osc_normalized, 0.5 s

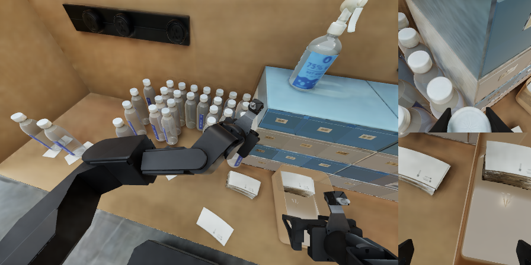R 489 -314 146, 56 14 -82, 25 -97 0, 94. L 667 -132 232, 72 -46 -52, -54 -84 0, 31. Base. Camera 363 -51 571, 61 15 -78, 27 -96 3

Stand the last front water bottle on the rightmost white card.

[0.000, 0.000, 0.000, 0.000, 0.000, 0.000, -0.89, -0.002, 0.005, -0.001, 0.002, 0.005, 0.001, 0.76, 0.000, 0.000, 0.000]
